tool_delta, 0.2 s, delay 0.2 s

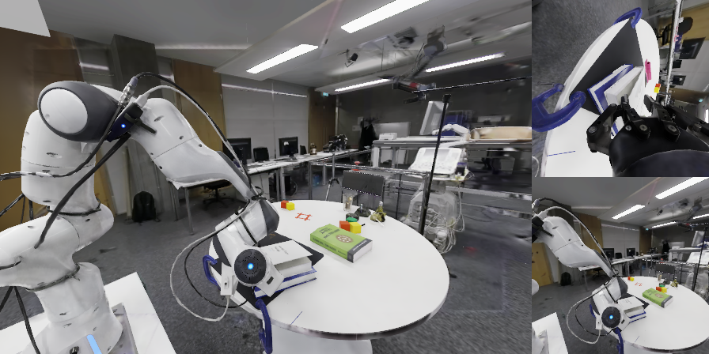R -52 470 637, -2 59 81, 0 -81 59, 40. Camera 587, -1 21 98, 100 5 0

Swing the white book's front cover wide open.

R503500500500500500499
